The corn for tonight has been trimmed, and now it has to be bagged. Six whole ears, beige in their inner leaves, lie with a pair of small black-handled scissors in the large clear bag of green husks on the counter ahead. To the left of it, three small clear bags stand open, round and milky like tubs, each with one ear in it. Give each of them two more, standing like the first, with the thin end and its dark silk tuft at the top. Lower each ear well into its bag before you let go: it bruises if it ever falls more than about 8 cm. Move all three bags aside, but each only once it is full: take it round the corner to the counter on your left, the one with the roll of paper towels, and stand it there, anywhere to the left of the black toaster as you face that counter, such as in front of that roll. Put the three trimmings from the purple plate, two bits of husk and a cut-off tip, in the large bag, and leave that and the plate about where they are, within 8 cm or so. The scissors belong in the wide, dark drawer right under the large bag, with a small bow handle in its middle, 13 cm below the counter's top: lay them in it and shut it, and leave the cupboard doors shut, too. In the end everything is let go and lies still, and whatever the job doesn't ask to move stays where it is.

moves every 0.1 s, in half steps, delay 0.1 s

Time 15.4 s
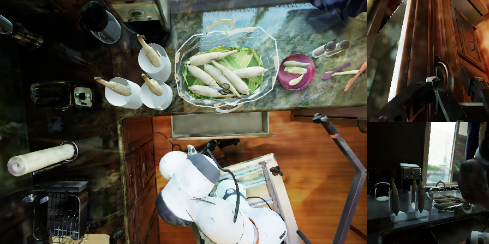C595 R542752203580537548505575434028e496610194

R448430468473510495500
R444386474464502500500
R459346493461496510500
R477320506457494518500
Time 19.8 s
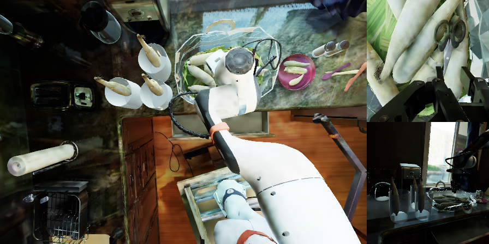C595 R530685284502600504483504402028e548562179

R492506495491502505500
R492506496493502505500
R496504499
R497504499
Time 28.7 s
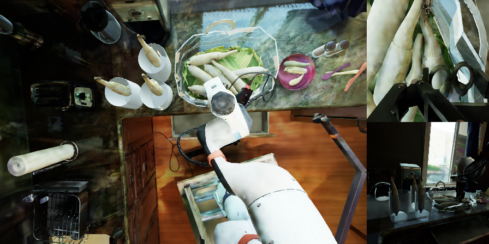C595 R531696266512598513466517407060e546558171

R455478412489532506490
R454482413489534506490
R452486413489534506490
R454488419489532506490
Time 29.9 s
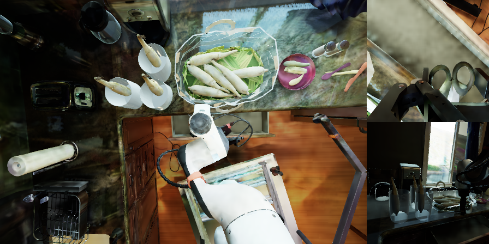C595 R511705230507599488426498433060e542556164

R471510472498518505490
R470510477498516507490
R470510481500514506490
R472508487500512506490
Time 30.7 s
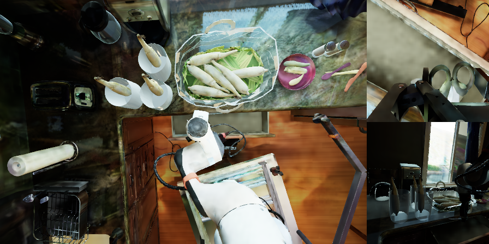C595 R507710222505598482418494443060e540557166

R478500497502508506490
R479498501504506505490
R481496505505504507490
R484492508505504507490
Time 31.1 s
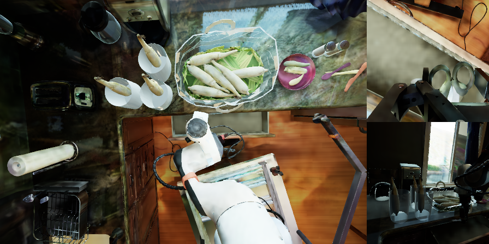C595 R506711220504598481416492445060e539557166

R484492510505502507490
R486490509506502504490
R486490509506502504490
R490492508504502505490
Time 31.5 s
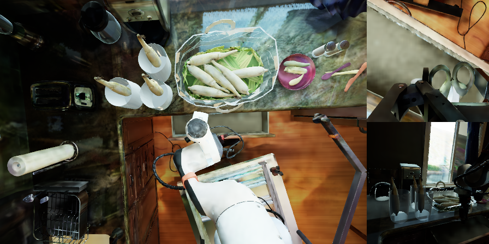C595 R505711220503598481416492446060e539557167

R493492505
R499492503
R503492503
R505494502
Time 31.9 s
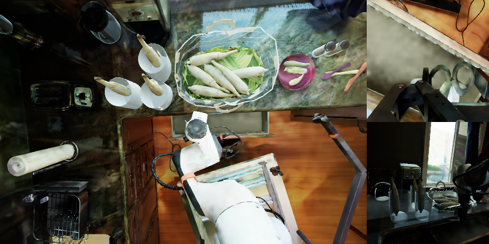C595 R503711220501598482415491447060e539557166

R506494500
R506498498
R503498497
hold
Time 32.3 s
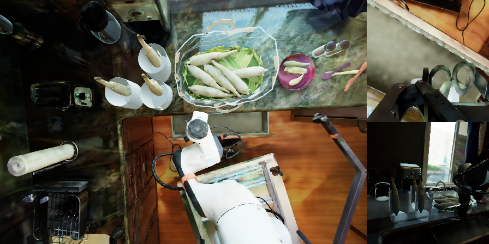C595 R504710221501599483416491447060e540557166

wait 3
R501526502
R501550504
R500580506
R499604509
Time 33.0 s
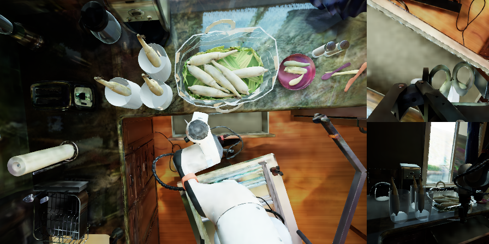C595 R504711220501599483416491447060e539557166

R502602510
R500608519
R498608529
R494596532
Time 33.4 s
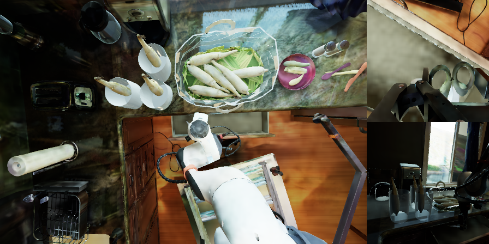C595 R505722219500598483416490446060e537562176

R492602537
R490606542502502495490
R491596539
R491604535509500497490
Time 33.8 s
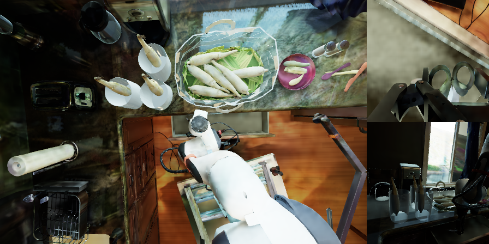C595 R505734223499598483416490446060e535570188

R493604532514500497490
R495600527518500496490
R496580518513502495490
R497570516511502496490
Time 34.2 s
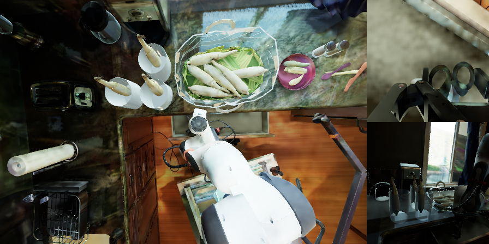C595 R504745227499599489416493446060e530579196

R497562516511500496490
R500558517511500496490
R501554515511500496490
R500552513509500497490
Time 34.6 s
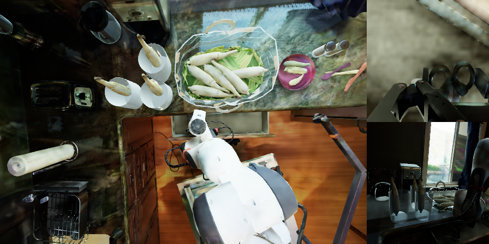C595 R504751228499600494416495446060e526584199

R500548511509500497490
R502546510508500497490
R502544510507502495490
R502544510507502495490
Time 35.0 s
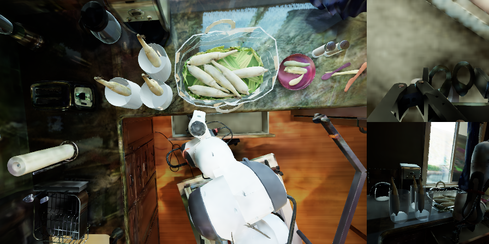C595 R503755229498600497416497445060e523588200

R502538510507500495490
R501532508505500496490
R502526506
R502524506
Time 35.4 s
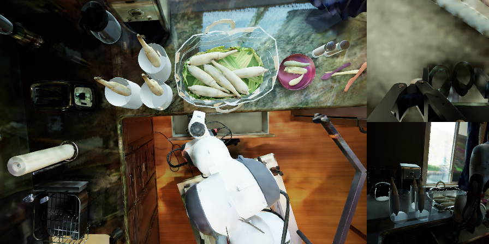C595 R503757229499600499416498445060e521590201

R503522508
R502522506
R501520504
R501516502
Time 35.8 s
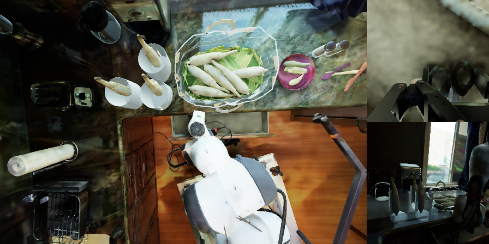C595 R504758230499600500416499446060e520591201

R501510502
hold
hold
R502496499
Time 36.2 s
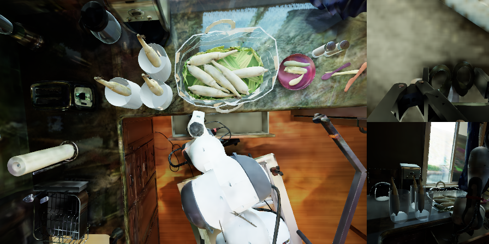C595 R503761230500600500416500446060e519593202

R501496497
R501496497
R501496497
R501496497
R501496497
R501496497
R501496497
R501496497
R501496497
R501496497
R501496497
R501496497
R499496498
R499496498
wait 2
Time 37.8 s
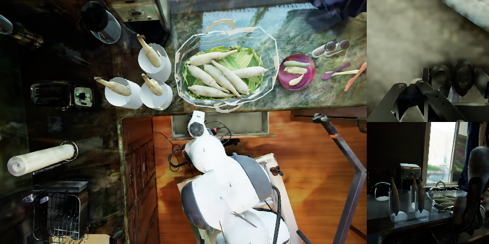C595 R504760230500600500416500446060e519593202

hold
hold
hold
R500500500500500500514
R500500500500500500513
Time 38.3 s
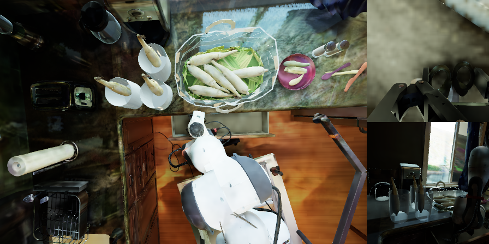C595 R504760230500600500416500446060e519593202

R500500500500500500513
R500500500500500500506
hold
hold
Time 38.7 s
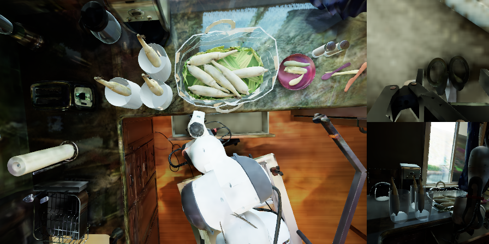C595 R504760230500600500416500446073e519593201

hold
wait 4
R499468498
R501434496
R501390491
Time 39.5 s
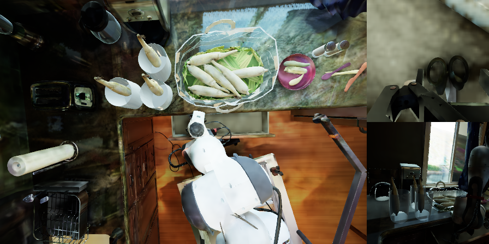C595 R504760230500600501416500446073e519592201

R503356484
R500344460501506497500
R500346434506512498500
R495390408511518496500
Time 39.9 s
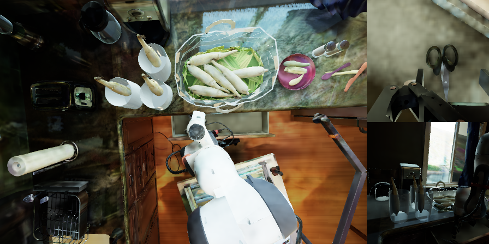C595 R503742230500600502416501447073e523578191

R490432391517524494500
R486466386519526493500
R486486420518522496500
R487494430519522495500
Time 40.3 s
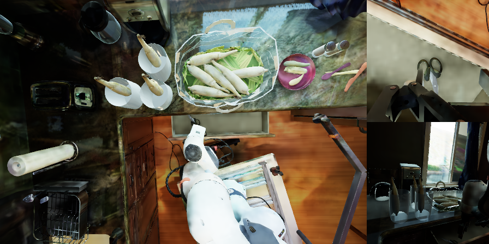C595 R502731214504600507411507455073e519566173

R489494440524524496500
R487494435526526495500
R487496452522520496500
R489518457528524494500
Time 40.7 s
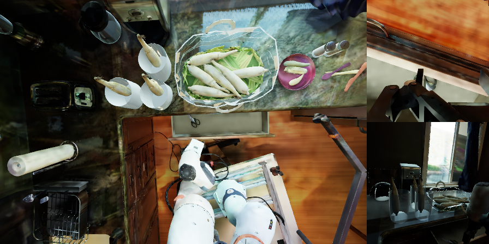C595 R500730200508599514407512466073e509566160

R492538465534530494500
R495538485530526494500
R496560506531522493500
R493578528531522493500
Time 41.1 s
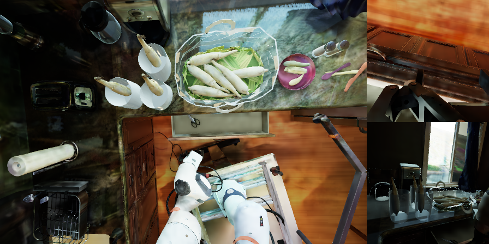C595 R499734191513597521403517481073e499571147

R490596542531524493500
R488584543528518494500
R486586556528516494500
R485588565530516495500
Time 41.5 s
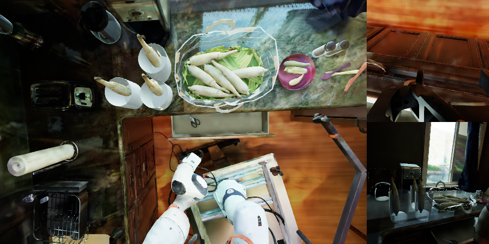C595 R500743192520594528403522494073e486583142

R485584569531516497500
R483564587529510498500
R482544602525504499500
R481524613523500500500
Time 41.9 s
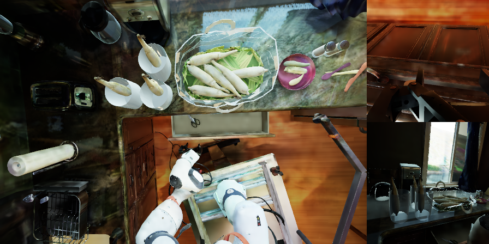C595 R500752197524591534403525504073e478596140

R480510622522498503500
R479506625520498503500
R500500500500500500500
R500500500
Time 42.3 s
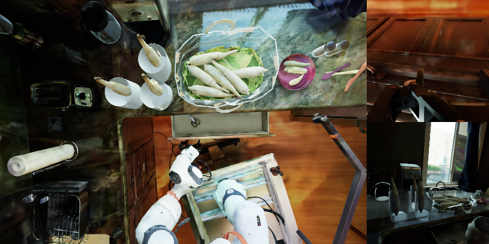C595 R501755204526589537404526506073e476601140

R502500489
R495496493
R492494501
R489494504
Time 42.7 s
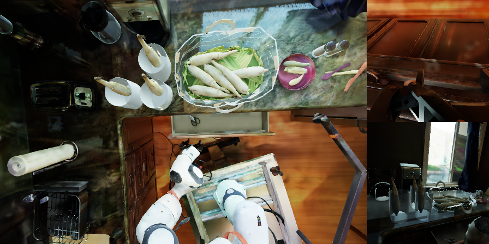C595 R502755203527589536404526507073e475602141

R489494504
R488494515503498503500
R489494523
R491494539507498502500
R491496552509498501500
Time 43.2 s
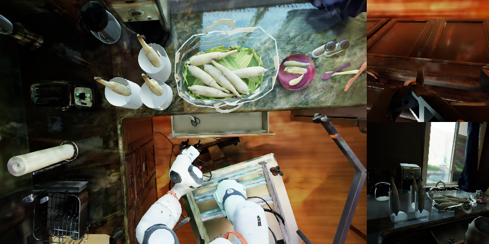C595 R501755204526589536404526507073e476601141

R489496574511498502500
R486500590513496502500
R485502612515496501500
R483504634520494501500
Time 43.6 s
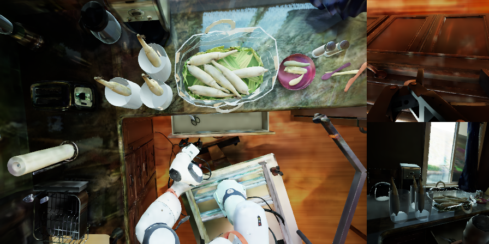C595 R501754207526589537404525508073e476601142

R483504629520494501500
R481504636520494501500
R480504639522492503500
R482504626520492501500
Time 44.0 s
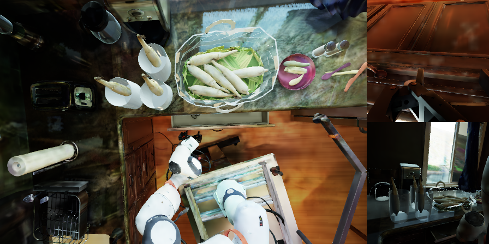C595 R500754219526587541403524509073e475604147

R482504626520492501500
R482504619520492501500
R481504613520490501500
R483504593517490500500
